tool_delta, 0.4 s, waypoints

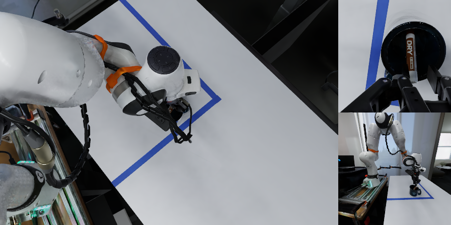R 4 843 277, 5 100 5, -77 0 64, 32. Camera 981, 0 96 28, 100 0 0

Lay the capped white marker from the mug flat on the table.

R504499564500501500501
